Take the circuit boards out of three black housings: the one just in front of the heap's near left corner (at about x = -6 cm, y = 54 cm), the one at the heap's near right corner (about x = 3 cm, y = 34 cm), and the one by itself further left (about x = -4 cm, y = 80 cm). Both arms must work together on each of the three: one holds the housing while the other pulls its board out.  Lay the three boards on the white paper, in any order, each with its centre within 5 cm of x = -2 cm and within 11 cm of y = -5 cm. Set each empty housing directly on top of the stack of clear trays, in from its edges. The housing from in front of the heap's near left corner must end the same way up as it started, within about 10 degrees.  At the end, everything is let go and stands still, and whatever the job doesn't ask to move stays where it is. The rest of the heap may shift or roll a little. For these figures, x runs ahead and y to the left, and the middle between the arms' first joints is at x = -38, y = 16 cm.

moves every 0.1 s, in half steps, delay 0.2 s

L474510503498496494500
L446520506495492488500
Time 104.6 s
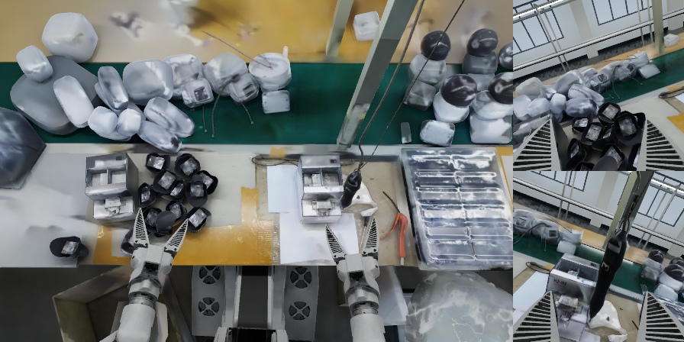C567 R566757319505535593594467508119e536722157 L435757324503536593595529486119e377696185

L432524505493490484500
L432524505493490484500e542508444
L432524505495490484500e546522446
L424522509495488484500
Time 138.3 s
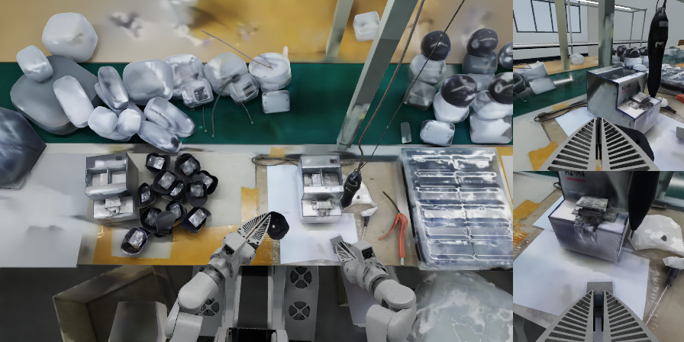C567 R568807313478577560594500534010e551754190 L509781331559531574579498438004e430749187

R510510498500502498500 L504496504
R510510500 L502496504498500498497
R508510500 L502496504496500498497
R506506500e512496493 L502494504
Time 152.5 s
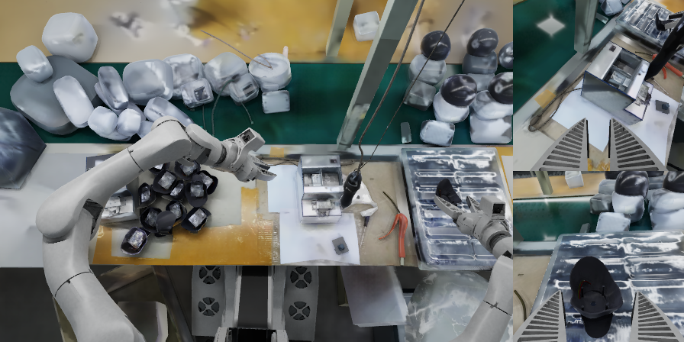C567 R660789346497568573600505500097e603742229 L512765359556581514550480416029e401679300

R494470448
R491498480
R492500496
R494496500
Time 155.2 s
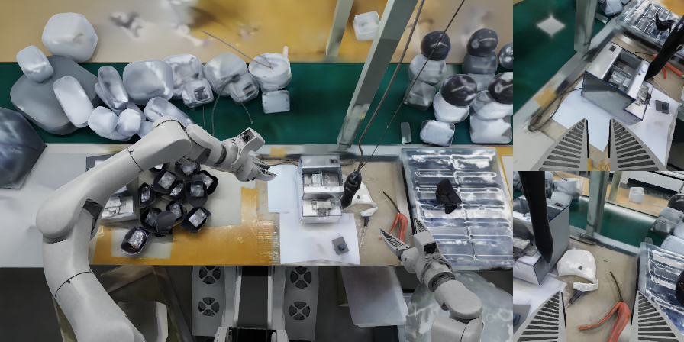C567 R606780322490564576594482528097e579747187 L512765359556581514550480416029e401679300

R433502485504492490500
R429502485504490490500
R431502487504490492500
R431504489502488496500
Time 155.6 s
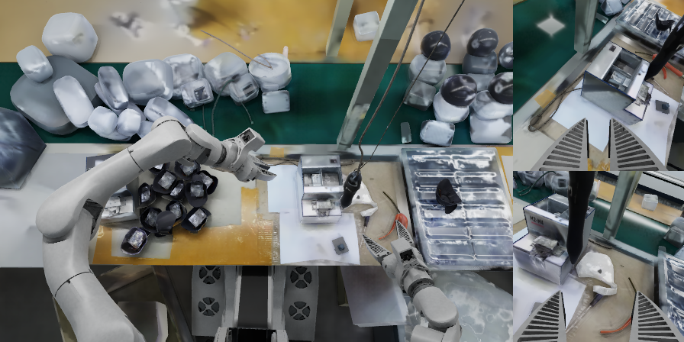C567 R592780319489563577591476533097e572744179 L512765359556581514550480416029e401679300

R430506493500488498500
R432506497500488498500
R432506499500488500500
R430508501502488500500
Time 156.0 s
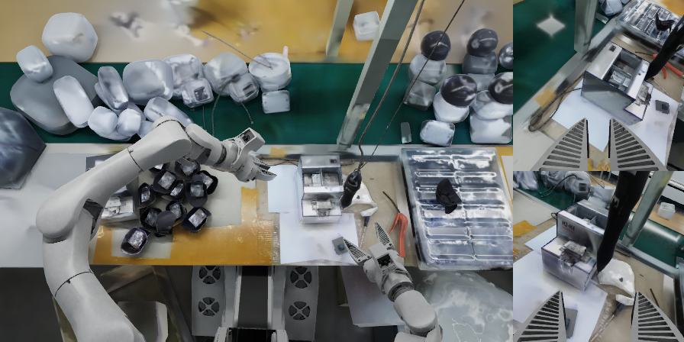C567 R578781317484563576587473541097e569741173 L512765359556581514550480416029e401679300

R432506503502488500500
R432506501502488500500
R430508503502488498500
R432508503500488498500
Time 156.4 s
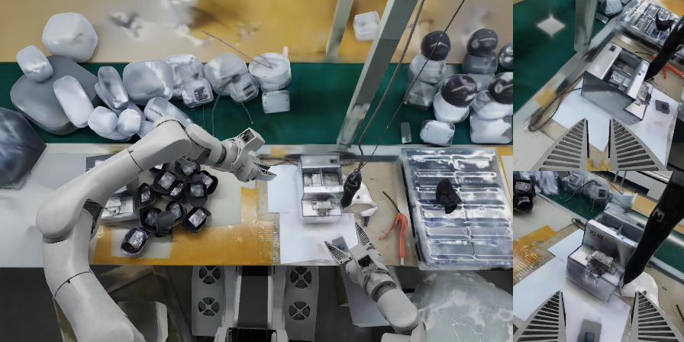C567 R563783317477563574584474548097e570740171 L512765359556581514550480416029e401679300

R432506503500488500500
R432504507502488500500
R434504507502490498500
R434504507502490498500
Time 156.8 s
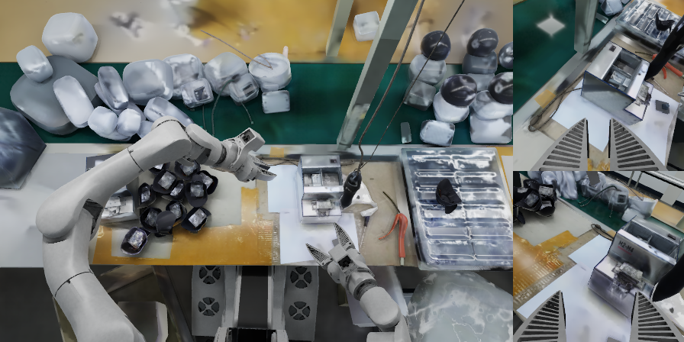C567 R548785316470563572579475555097e572740172 L512765359556581514550480416029e401679300

R432502507502488500500
R434502509504488500500
R436504509504488500500
R434506507502488500500
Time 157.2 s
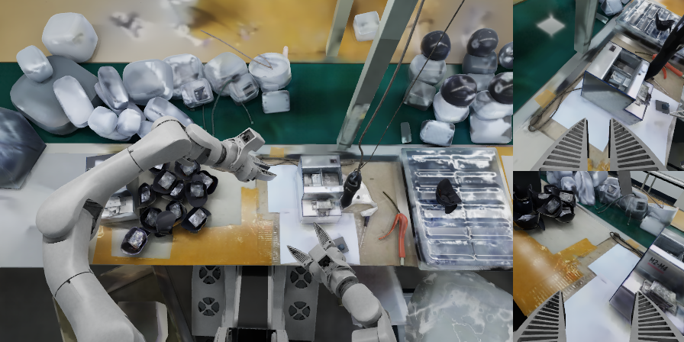C567 R534787317464563569575475562097e574741175 L512765359556581514550480416029e401679300

R436504507502490498500
R436500507504490498500
R434498509504488498500
R438500509504488498500
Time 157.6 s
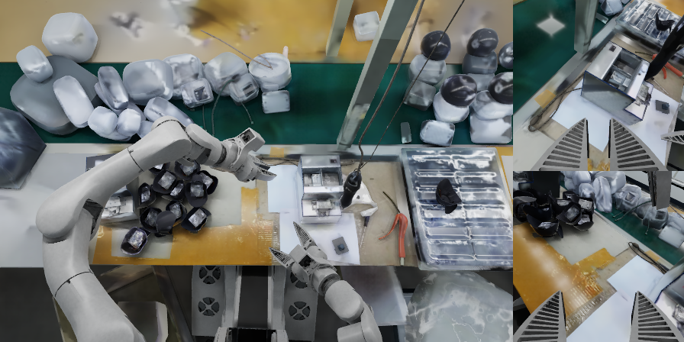C567 R519789316458562566569475568097e576744181 L512765359556581514550480416029e401679300

R438498509506490496500
R434498507508490496500
R438496509508490498500
R438496509506490498500
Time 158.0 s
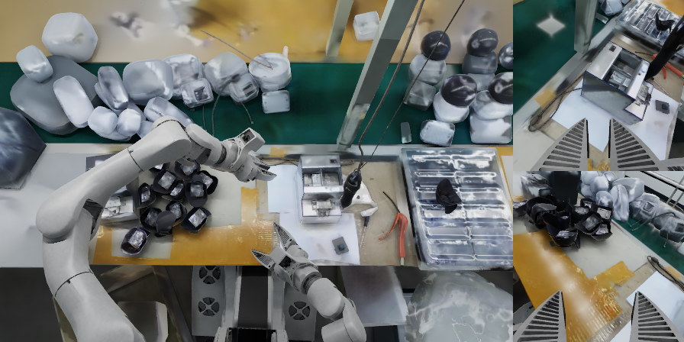C567 R504789316453562563563473573097e578748187 L512765359556581514550480416029e401679300

R434496507506490498500
R438494511508490498500
R436494511508490498500
R432492509508490498500
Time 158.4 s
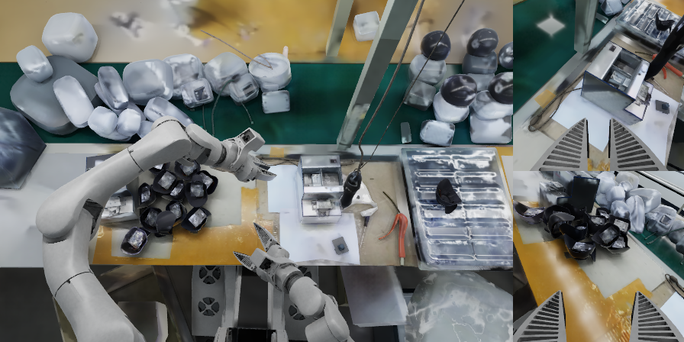C567 R490790315448560561556470577097e577752194 L512765359556581514550480416029e401679300

R434492511508490498500
R434492511506490498500
R434492509506490498500
R438490509506490500500e465516528
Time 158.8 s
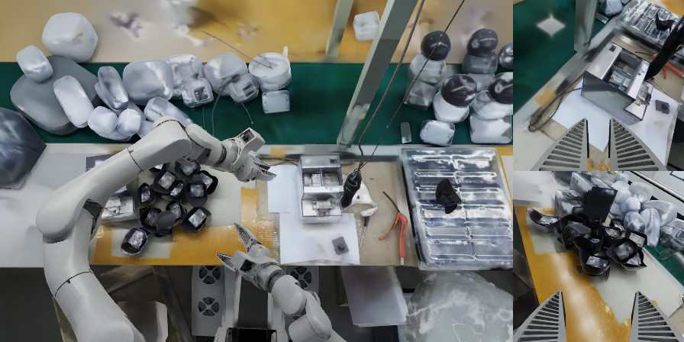C567 R476790315444559558549467580097e573756202 L512765359556581514550480416029e401679300

R460492508504494500500e470510511
R460494502504496500500
R460496502504494500500
R466496506504494500500
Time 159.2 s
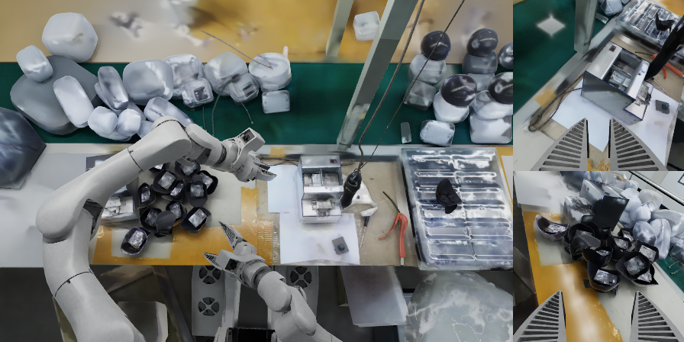C567 R466789315442558557544464582097e568758207 L512765359556581514550480416029e401679300

R472494503
R476494501
R480496503502498500500
R484496503
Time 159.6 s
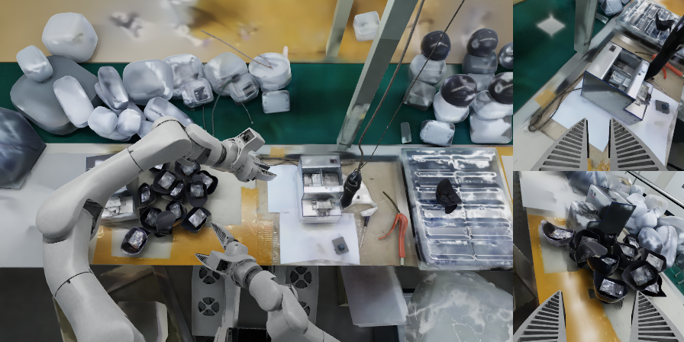C567 R460789315440558556542463583097e565760210 L512765359556581514550480416029e401679300

R486496503502496500500e486502497
R486498501e486500495
R486498501
R486498499502498500500
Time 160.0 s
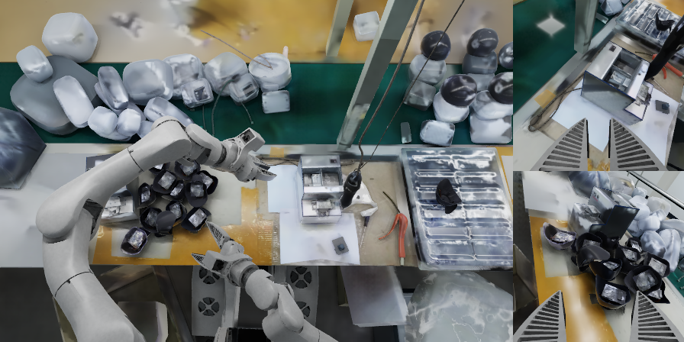C567 R457789315439557555540463584097e563760211 L512765359556581514550480416029e401679300

R490496500
R494496502
R496496500
R496496500
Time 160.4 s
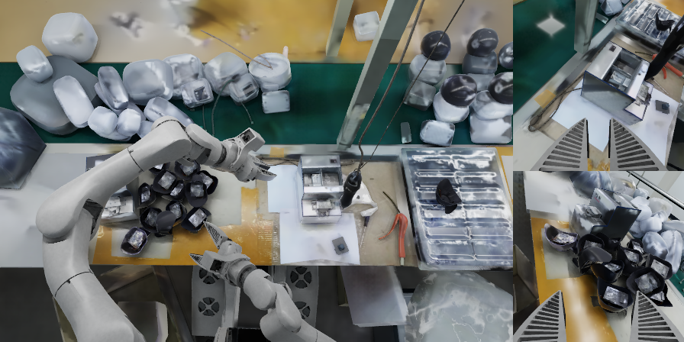C567 R456789315439557555540463584097e562760211 L512765359556581514550480416029e401679300

R496496500
R496496500
R496496500
hold
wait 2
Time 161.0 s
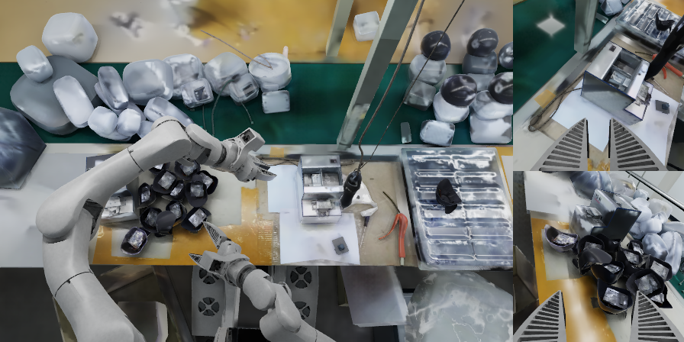C567 R455788315439557555539462584097e562760211 L512765359556581514550480416029e401679300

hold
R487516513500500500460
R473532527500500502460
R470538535500500502460
R470538537500500502479
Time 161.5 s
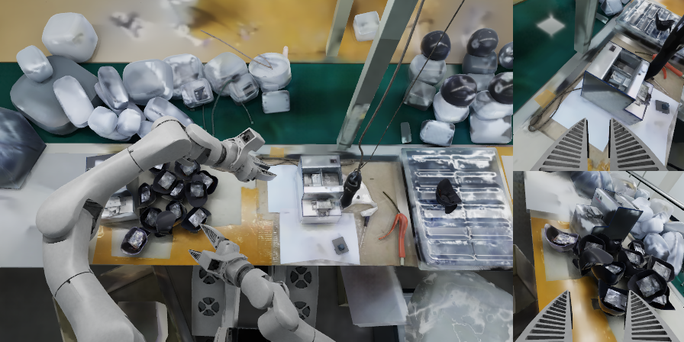C567 R453791316438557554539462584064e560760211 L512765359556581514550480416029e401679300

R483520523500500502488
R485516521
R483520525
R483520527
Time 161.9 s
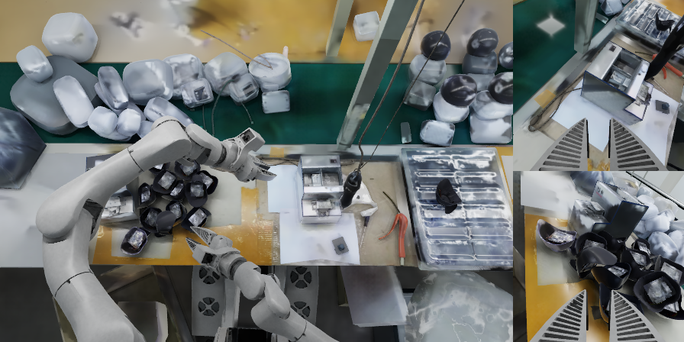C567 R448797321437556554539463584030e556761214 L512765359556581514550480416029e401679300

R491510518
R493508514
R493510516
R493510516
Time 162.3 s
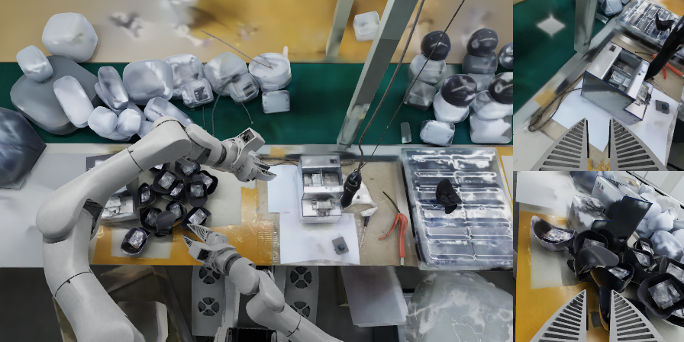C567 R444801324437556554539463584030e553761216 L512765359556581514550480416029e401679300

R495506514
R497504512
R497506512
R497506512
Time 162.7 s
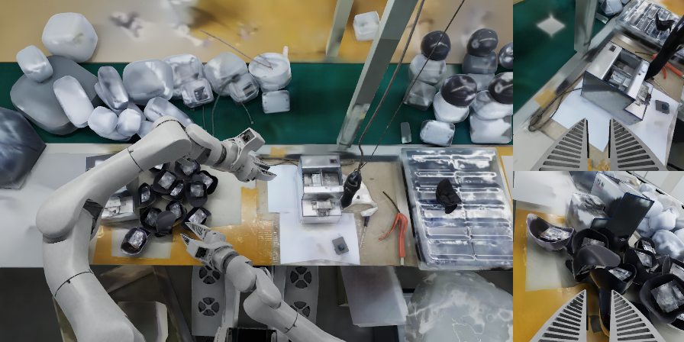C567 R442803326437556554539463584030e551762217 L512765359556581514550480416029e401679300

R497506512
R498502510
R502500508
R502498506
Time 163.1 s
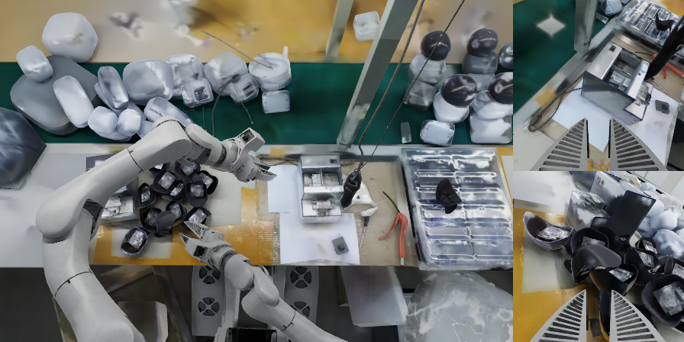C567 R441804327437556554539463584030e550762218 L512765359556581514550480416029e401679300

R504500506
R504500506
R504500506
hold
hold
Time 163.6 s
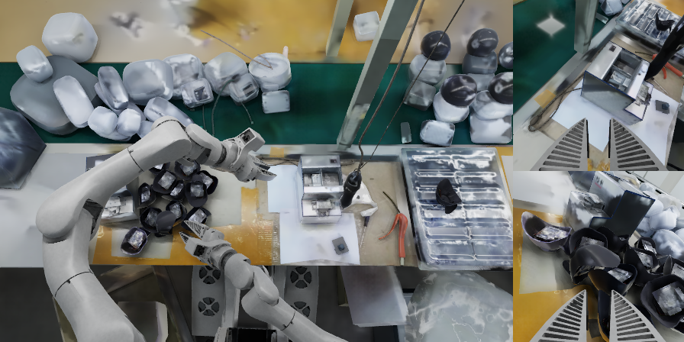C567 R441804328437556554539463584030e550762218 L512765359556581514550480416029e401679300

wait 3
R500500500500500502470
R500500500500500502470
R500502496500500500491
R500504496
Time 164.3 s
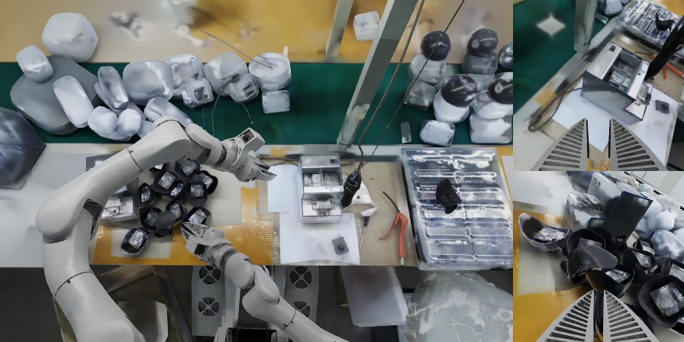C567 R441804329437555554540463584007e550762219 L512765359556581514550480416029e401679300

R500504496
R500504496
R509482484
R517462471
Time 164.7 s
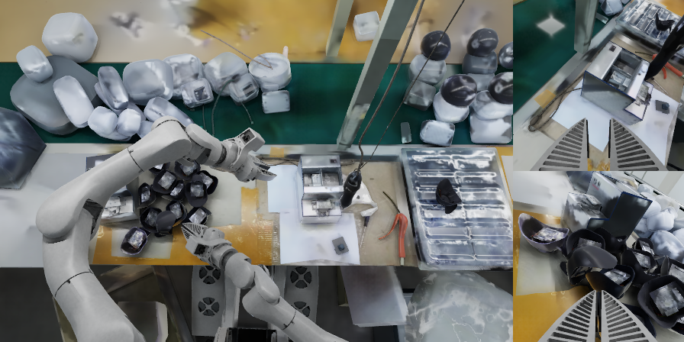C567 R441804329437555555540463584004e550762218 L512765359556581514550480416029e401679300

R516448465
R518448465
R509470478
R502490490
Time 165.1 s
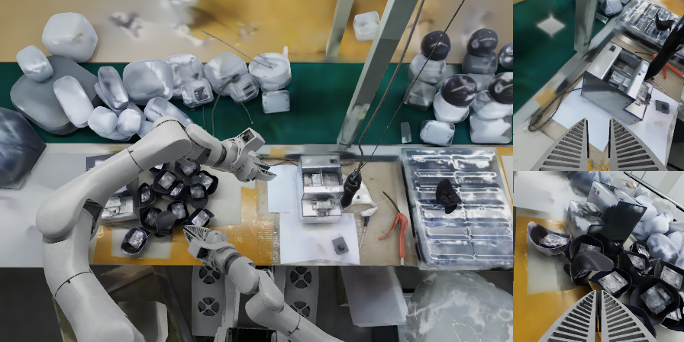C567 R445796324437555555540463584004e553761216 L512765359556581514550480416029e401679300

R498498494
R498498494
R498498494
R496498496
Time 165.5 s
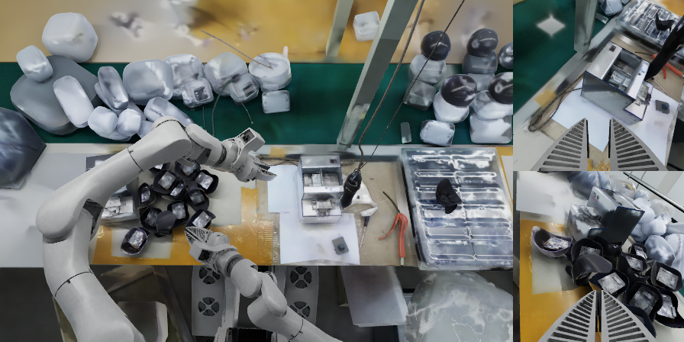C567 R446794323437556555540463584004e554761215 L512765359556581514550480416029e401679300

R496500496
R498500498
hold
hold
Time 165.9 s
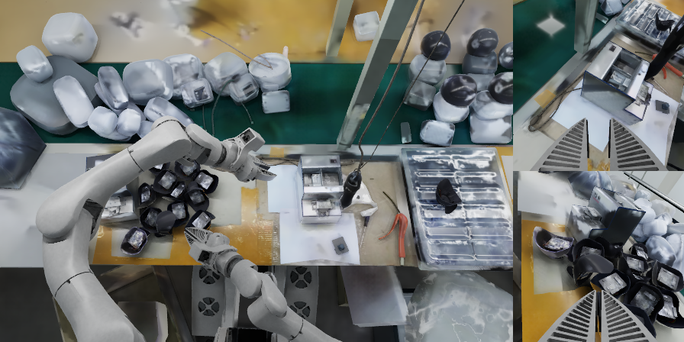C567 R446794322437556554540463584004e554761215 L512765359556581514550480416029e401679300

hold
R528498501504502496497 L500500500500500500516
R556498504508504494497 L500500500500500500516
R570502503508506494497 L500500500500500500508
R574500507510508494497 Le502480500
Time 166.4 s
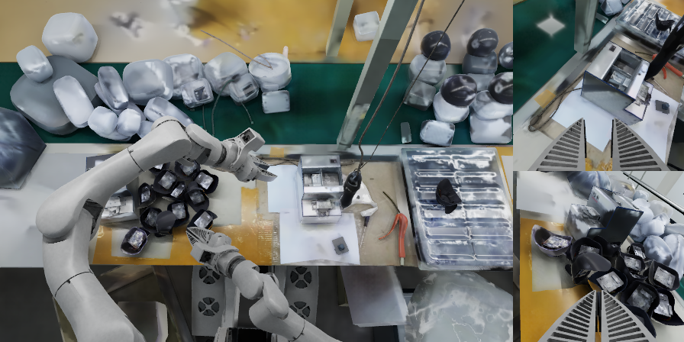C567 R449793322438555556540461583004e556761214 L512765359556581514550480416039e401679300

R572500505510508492497 Le502478500
R574500505510508492497 L502488508
R576500507510508494497 L493510472500500510500
R574500505510508494497 L481528443499500520500
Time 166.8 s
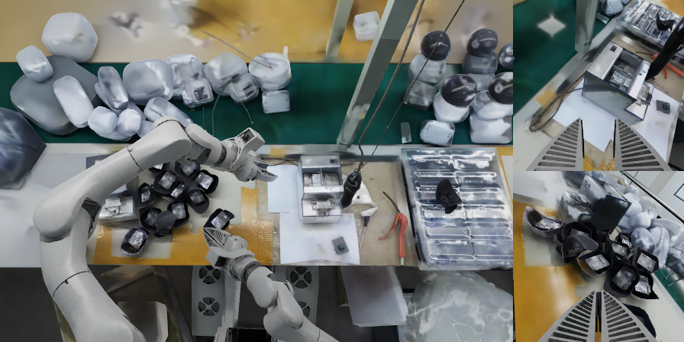C567 R463793323444554562541453578004e565759208 L512764360556581515550481416043e401677300

R570502501508508494497 L481530431497500522500
R570500501508508494497 L481532433497498522500
R570500501508506492497 L481530435499498522500e514468507
R568502499508506492497 L481528435499498522500e518462507
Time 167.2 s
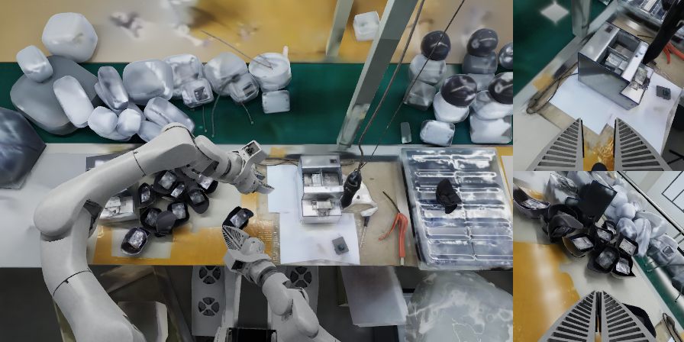C567 R477793324450552569543446572004e573756202 L509769349546588514553486416043e402676300

R542500500506504496497e517484473 L491506470503498512500
R536502498504504498497e513484473 L493510476500498510500
R542500502506504496497 L486522465499498514500
R542500500506504496497 L488520464499498514500
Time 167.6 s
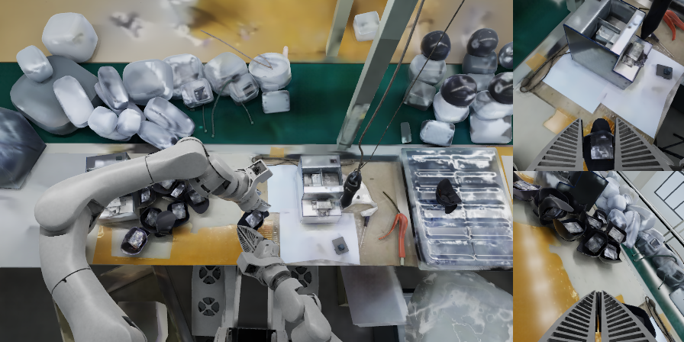C567 R488792325455551573543441568004e579752196 L506773339534593514555492417043e405672302

R526500499 L493510480500498508500e518470505
R510500500 L498516492e514476503
R504498502 L500518500
R502496504 L498522500500498504500
